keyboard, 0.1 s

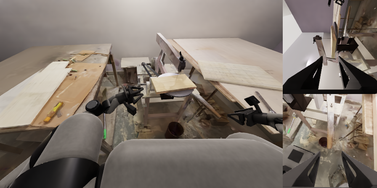R 551 472 288, -24 72 65, 94 0 35, 60. L 2 351 353, 91 0 42, 0 100 0, 44. Base. Camera 377, 0 72 69, 100 0 0

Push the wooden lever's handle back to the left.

esc
